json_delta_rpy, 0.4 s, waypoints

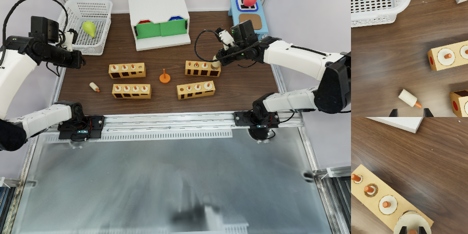R 269 -239 124, 56 35 -75, 52 -85 -1, 9. L 216 365 171, 52 -9 -85, -17 -99 0, 23. Camera -291 -23 746, 39 -1 -92, -3 -100 0

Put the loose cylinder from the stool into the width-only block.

{"right": {"position": {"x": 0.0, "y": -0.6, "z": -13.7}, "rotation": {"roll": -0.3, "pitch": -0.1, "yaw": -0.1}, "grip": 0.00}, "left": {"position": {"x": -0.4, "y": 0.4, "z": -0.6}, "rotation": {"roll": -0.2, "pitch": 0.0, "yaw": -0.2}, "grip": 0.27}}
